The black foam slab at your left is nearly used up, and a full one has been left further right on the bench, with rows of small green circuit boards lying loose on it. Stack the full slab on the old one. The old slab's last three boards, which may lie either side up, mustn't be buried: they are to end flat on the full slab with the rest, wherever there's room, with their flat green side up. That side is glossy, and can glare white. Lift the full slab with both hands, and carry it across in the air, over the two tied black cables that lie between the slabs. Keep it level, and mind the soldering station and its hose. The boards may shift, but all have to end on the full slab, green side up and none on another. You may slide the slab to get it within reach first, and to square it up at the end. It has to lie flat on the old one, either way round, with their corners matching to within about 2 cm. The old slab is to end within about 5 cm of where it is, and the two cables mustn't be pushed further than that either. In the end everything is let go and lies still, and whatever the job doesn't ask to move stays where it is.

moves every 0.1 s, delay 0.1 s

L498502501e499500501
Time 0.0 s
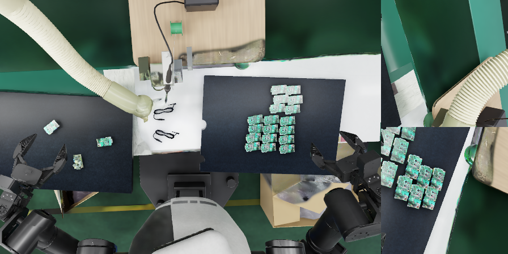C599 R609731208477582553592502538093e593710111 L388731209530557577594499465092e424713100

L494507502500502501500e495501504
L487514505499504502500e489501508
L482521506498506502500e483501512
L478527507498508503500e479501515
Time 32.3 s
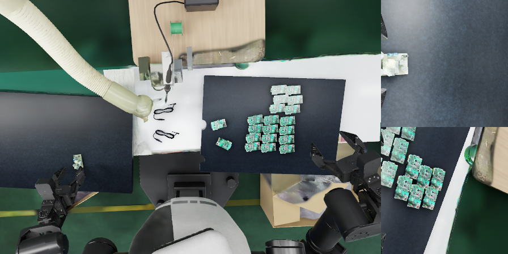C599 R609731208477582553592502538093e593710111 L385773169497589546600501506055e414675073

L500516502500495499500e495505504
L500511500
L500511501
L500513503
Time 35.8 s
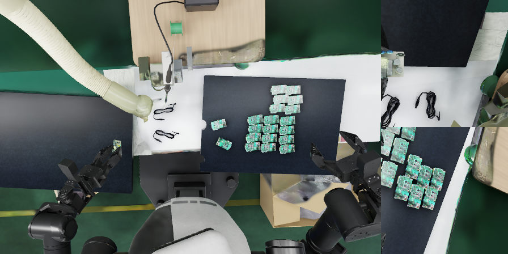C599 R609731208477582553592502538093e593710111 L433766191544571555587451494030e408685081

hold
hold
hold
L513501500499500494490e501506503
L544502499497500479490e507519509
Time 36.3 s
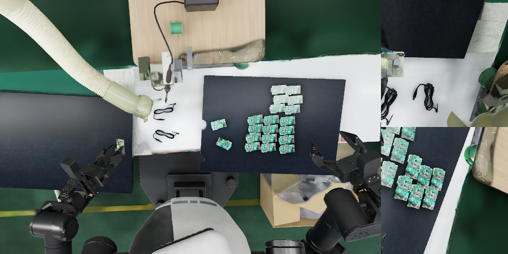C599 R609731208477582553592502538093e593710111 L436766191547569555585447494030e409689083

L583495501494501460490e514536518
L611475506494503445490e521549529
L617446512495506437490e525553538
L604425514496508435490e527551545
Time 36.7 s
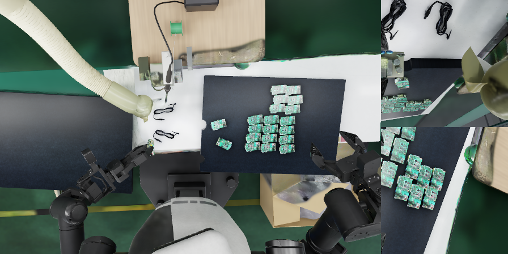C599 R609731208477582553592502538093e593710111 L470757192581532549539408497030e414700090

L578417515498509441490e526543546
L550429511498509453490e521532540
L526455507499506471490e513519527
L510483503499503489490e506508512
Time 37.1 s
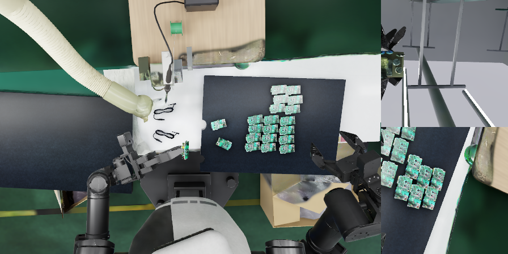C599 R609731208477582553592502538093e593710111 L498727197586467539465406499029e422715106

L503498501
L500501501
hold
hold
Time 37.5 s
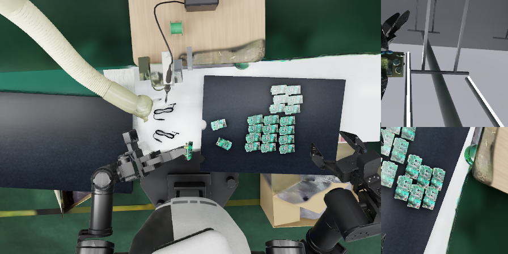C599 R609731208477582553592502538093e594709111 L500725197585463537459409501029e424717108

hold
R496501502500498500500e501499500
R485505507500491499500e503498500
R468510513500482498500e507496501
R450515516501475498500e510494501
R432517516503469499500e512492501
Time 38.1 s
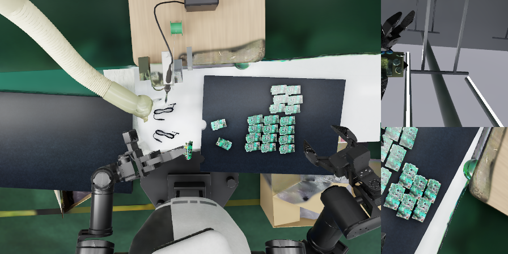C599 R600733212470582549584499554093e595708111 L500725197585463538459409501029e424717108

R415516512505465502500e514491502
R401513504506463506500e516490503
R391507492507464511500e516489503
R389498479508468517500e515488501
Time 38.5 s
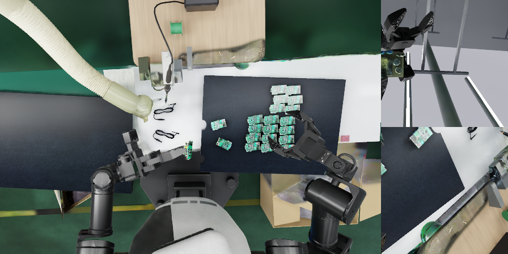C599 R564737217445575536549495587093e601705112 L500725197585463538459409501029e424717108

R393488468507473521500e513488500
R405480461504478523500e512489501
R421473460502483523500e511490502
R440473465500488520500e509491501
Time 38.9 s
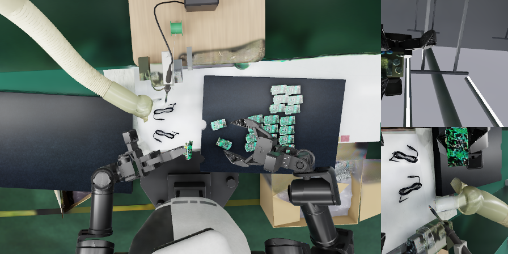C599 R523730205415550517516494598093e606701113 L500725197585463538459409501029e424717108

R459478472499493516500e507493500
R477486483499496510500e504495499
R491496492499498503500e502498500
R498500498
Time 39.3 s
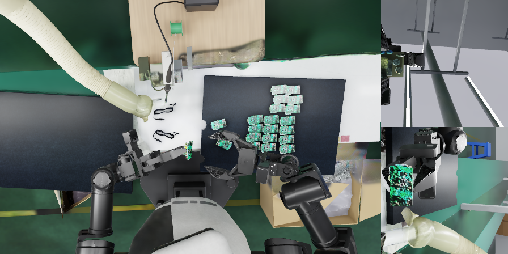C599 R508722196406533509508497600093e609698113 L500725197585463538459409501029e424717108

hold
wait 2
R494501499500500500492
R488502499500500500492
R485502498501499500494 Le487497501
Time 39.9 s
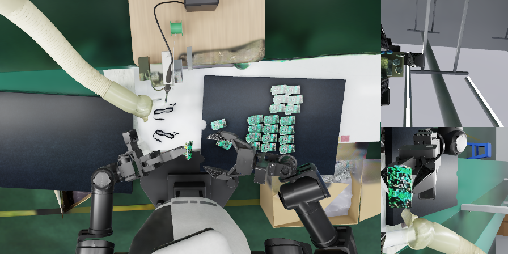C599 R507722196406533509508497600090e608699114 L500725197585463538459409501029e423717108

R484502498 Le484496502
R485502498 L501501497
R486501498
R487500499501500501500
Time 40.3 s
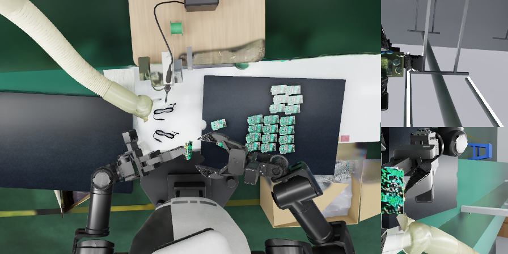C599 R501724195406534508507496600085e607701116 L499725197585463537459409501029e420716109

R490500499
R491501500 Le487496502
R492501501 Le487496502
R494501501 L501500498
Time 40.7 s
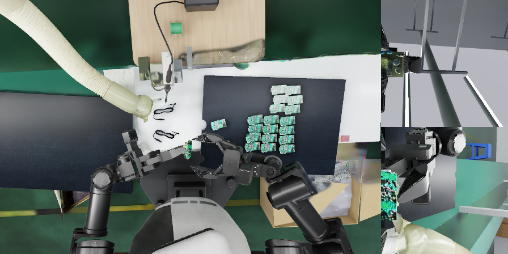C599 R497724195406533509507495600085e606702117 L499725198585463538459409501029e418716109

R498501501500500500460
R499501501500500500460
R500501500500500500460
R500500499500500500460
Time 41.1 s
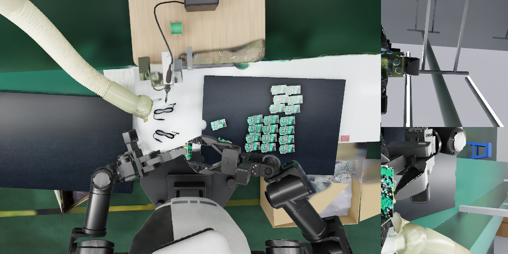C599 R496724196406533509508494600056e606703118 L499725197585463537459409501029e417715109

R499500497499499501460
R499500497499499501460
R499499497499499500460
R499499497 L500499501500499500531
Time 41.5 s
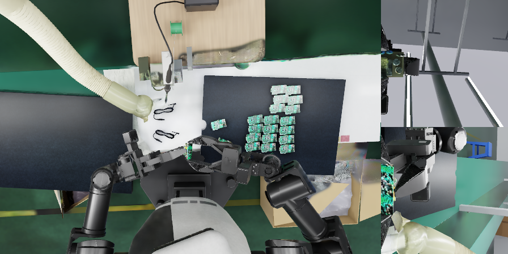C599 R496724196406533509508494600056e606703118 L500725197585463537460409501029e417715109

R499499497 L500499501500499500531
L500500501500500500528
R501500503 L500502499500501500512
R501500503 L500502499
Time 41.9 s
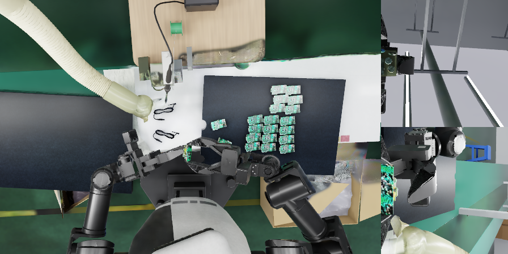C599 R496724194406533508506495600056e606703118 L499724198584462538459409500058e417715109

R501500502 L501502498
L501501498
L500501499
R504496501 L496497498
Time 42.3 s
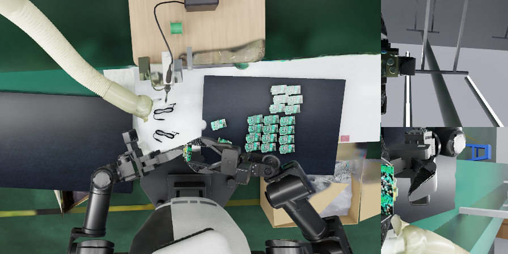C599 R496724195406533508507495600056e606703118 L499725197585462538459409500060e417715109

R508491500 L493494497
R510489499 L491492496
R510489499 L490492496
R510490499 L490492497
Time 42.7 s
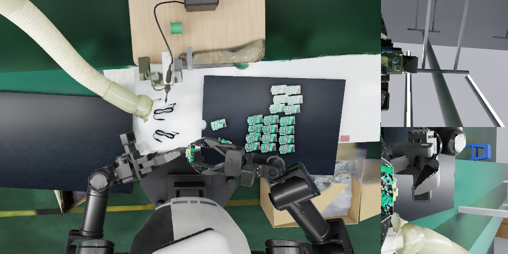C599 R499721195406533508507495600056e607702117 L497723196585462537459409501060e415714108

R507493499 L493494498
R503498499 L497497499
hold
hold
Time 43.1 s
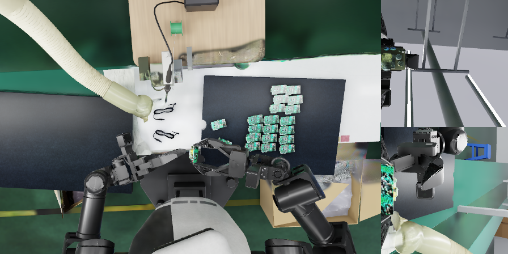C599 R501719194406533508507495600056e608700116 L495721195585462537459409501060e414713107

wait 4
R518524506497503493490e503495497
R572581518490510474490e513483493
R652635523480520452490e523468491
R615590513486515466490e517476494
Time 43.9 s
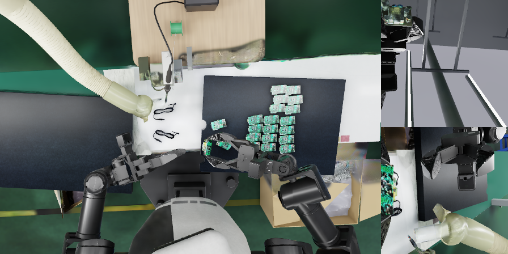C599 R521741199419557512516502599056e611696115 L495721195585462537459409501060e414713107

R647572500485518463490e518472497
R605546497489513474490e512480498
R655540490486520465490e516473501
R601520489491512477490e511482501
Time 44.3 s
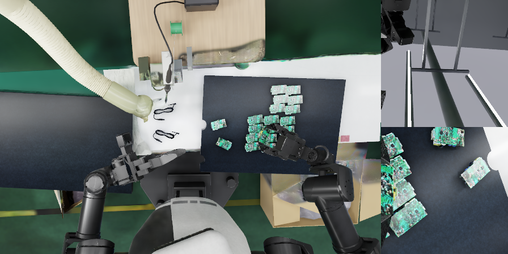C599 R580770199463592510543507590056e618685113 L495721195585462537459409501060e414713107

R625510487491516472490e512479503
R601500485492513477490e510482503
R563498493496508486490e506489503
R512499497
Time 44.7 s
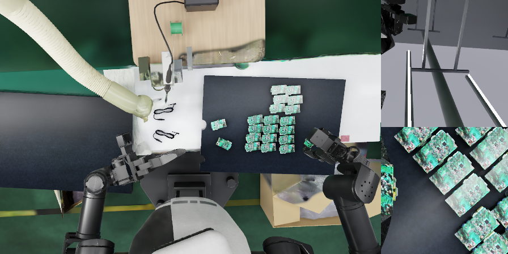C599 R617772195492600506558500581056e622678114 L495721195585462537459409501060e414713107

R501501499
hold
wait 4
R501506500
R500512500
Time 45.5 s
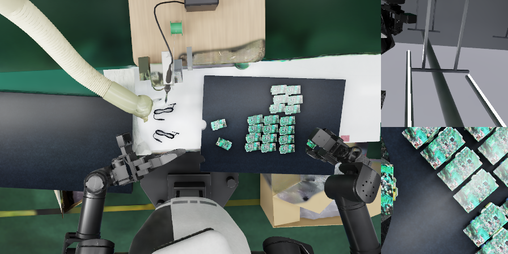C599 R619773195494600505559499581056e622678114 L495721195585462537459409501060e414713107

R499515499
R498515499
R499515499
R499515500
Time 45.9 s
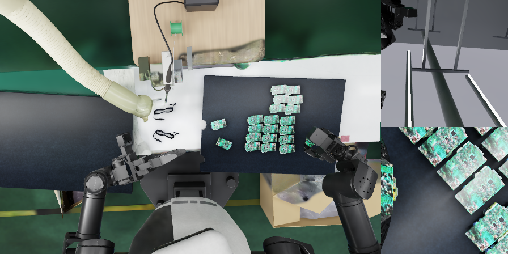C599 R619778195494600505559499581056e622679115 L495721195585462537459409501060e414713107

R499515500
R498511500
R498509499
R499505500500500501525
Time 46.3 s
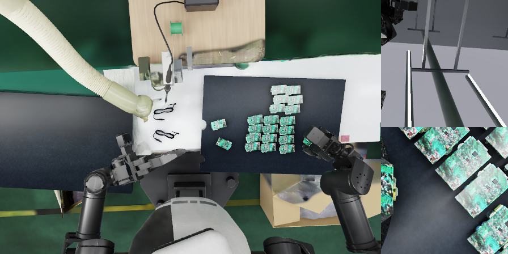C599 R619783195494600505559499581056e622681117 L495721195585462537459409501060e414713107

R499502500500501501525
R499500500500501501522
R498500499500500501511
R498500499
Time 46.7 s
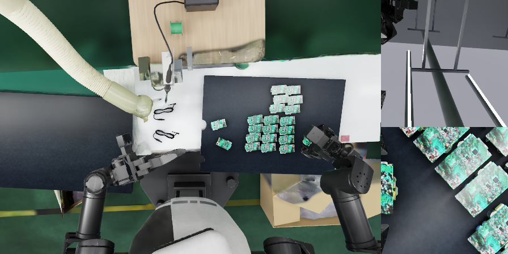C599 R619784195493600505559500581079e622681117 L495721195585462537459409501060e414713107

hold
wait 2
R500494500
R500488500
R500485501
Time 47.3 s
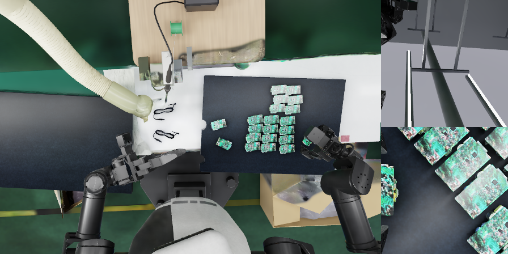C599 R619782195493600505559500581080e622681116 L495721195585462537459409501060e414713107

R500485501
R500485501
R501484501
R501484501
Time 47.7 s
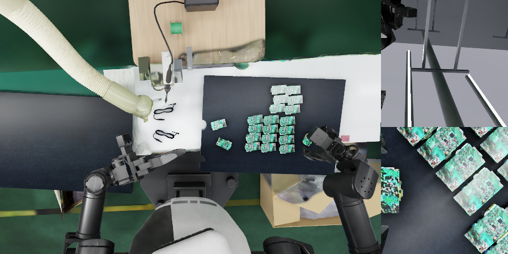C599 R618776195492600505559501581080e622679115 L495721195585462537459409501060e414713107

R501486501
R501492500
R501497500
hold
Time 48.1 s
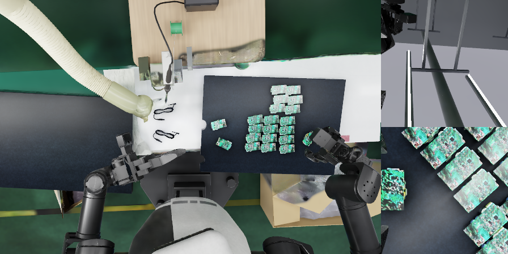C599 R619772195492600505559500581080e622678114 L495721195585462537459409501060e414713107

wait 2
R502501500500502500500e500501500
R507502498500506502500e498503498
R515505496500512505500e495506495
R524506495501519508500e492510492
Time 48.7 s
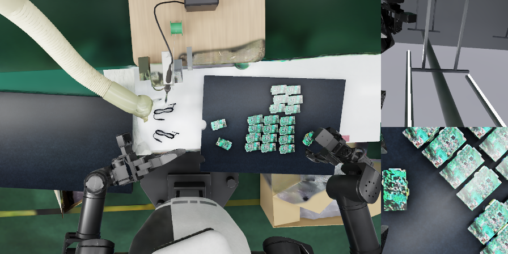C599 R620773194491599505563502577080e621679113 L495721195585462537459409501060e414713107

R528507493502524511500e489513490
R531507491504529515500e487516489
R531507489506534518500e484518488
R532507487508538520500e482520488
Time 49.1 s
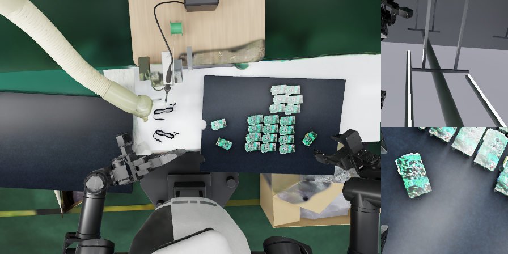C599 R630776190475596515585514551080e617684109 L495721195585462537459409501060e414713107

R531506487510539522500e479521489
R531506486513541523500e477522490
R530505484516543524500e475523490
R531504479518544524500e473523491
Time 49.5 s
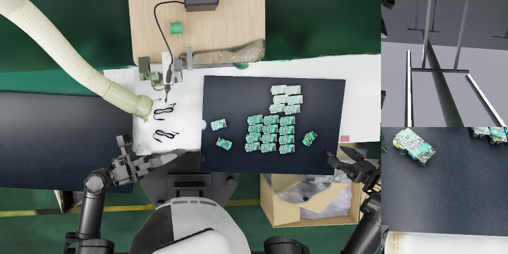C599 R641778185463580547591541504080e608692104 L495721195585462537459409501060e414713107

R531504475519544523500e473522493
R529506471520543522500e473521495
R527508465520542520500e473520497
R523511460518540518500e474518498
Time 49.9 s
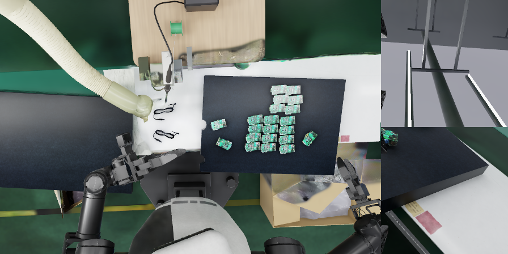C599 R653779175482551584563571470080e598701101 L495721195585462537459409501060e414713107

R519512459516536516500e476515499
R514513461514531513500e480513501
R509512465511526510500e483511501
R504511472508519507500e486508501
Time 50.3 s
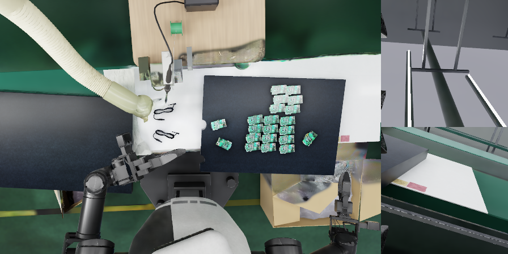C599 R660784159517531594530589465080e589706101 L495721195585462537459409501060e414713107

R502507484505511504500e493504501
R502502495502505501500e498502501
hold
hold
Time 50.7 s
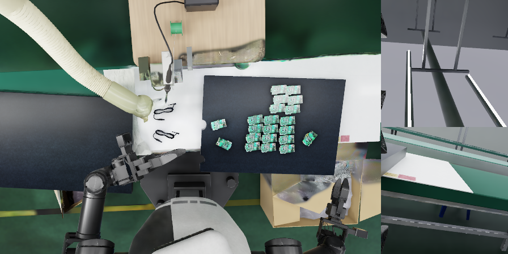C599 R661786153528527592521592467080e585708101 L495721195585462537459409501060e414713107

hold
hold
R494501504503500502500e501501502
R478503513510501506500e499504506
R460507520517502510500e496508510
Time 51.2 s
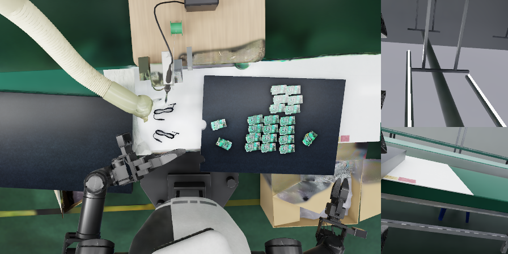C599 R659786154529523593519594471080e585709101 L495721195585462537459409501060e414713107

R450511518520503512500e494511513
R450514509517504513500e493511514
R460512502513505510500e493509511
R475508499508504506500e495506506
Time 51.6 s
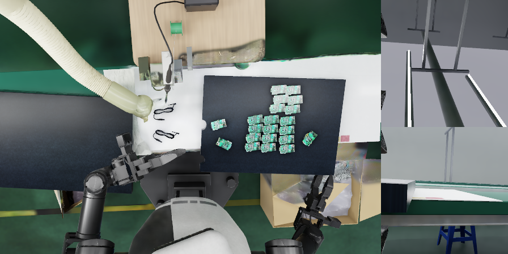C599 R643787159533502594504600496080e583712105 L495721195585462537459409501060e414713107

R486507500502501503500e497502502
R496502502
hold
R498501500
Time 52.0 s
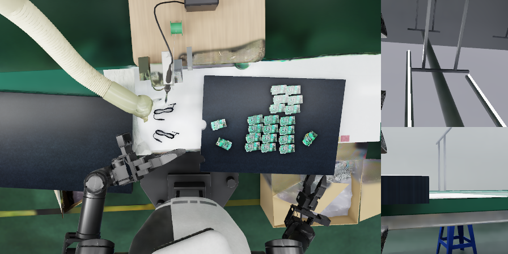C599 R638789159536499593501600500080e582713107 L495721195585462537459409501060e413712106

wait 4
L504515493496500502500e498497496
L513551470485502506500e490488487
L522591434473505511500e483478479
L523608398467508514500e479472475
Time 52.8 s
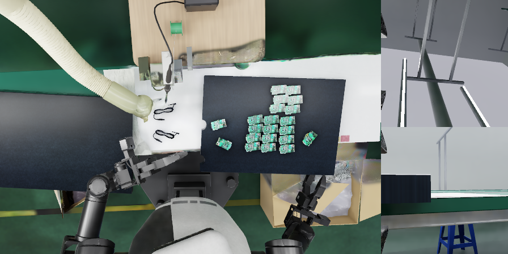C599 R638789159535500594500600500080e582713106 L499739185588477542467407518060e410708103

L517595383469509514500e480471478
L509560407479508510500e486479486
L503524454490504504500e494490494
L500505490
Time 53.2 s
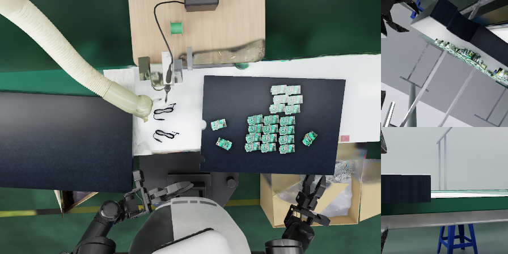C599 R638789159535500594500600500080e582713106 L503765152593501537482413547060e405701096

hold
hold
hold
L502507501501499501500e503503501
L508523505505498505500e511510503
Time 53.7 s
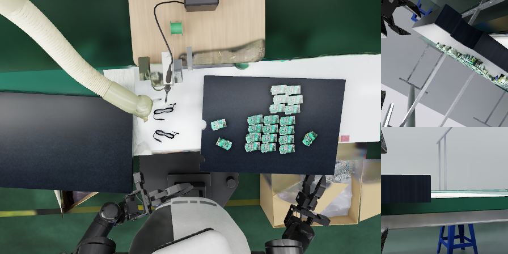C599 R638789158535500594500600500080e582713106 L503766151593502537483414547060e405701096

L517539510510496508500e521520507
L527546514515496509500e529527512
L537543512519499509500e534530517
L543532511522501507500e536529520
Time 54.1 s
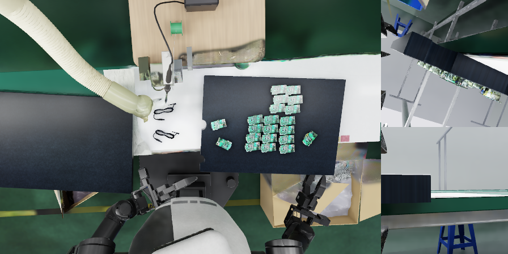C599 R638789158535500594500600500080e582713106 L512784155591507541495404527060e415709101

L545518508522504504500e534525521
L540508504519505502500e528519519
L527502503512503501500e517511513
L512501500505502500500e507505506
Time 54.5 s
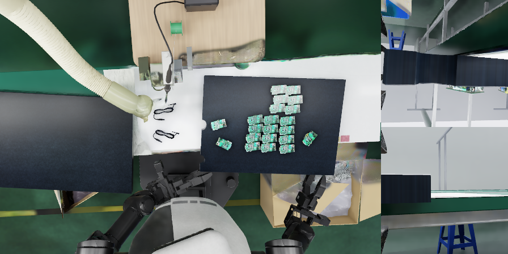C599 R638789158535500594500600500080e582713106 L526789158592501539500400503060e424716107

L504500499
hold
hold
hold
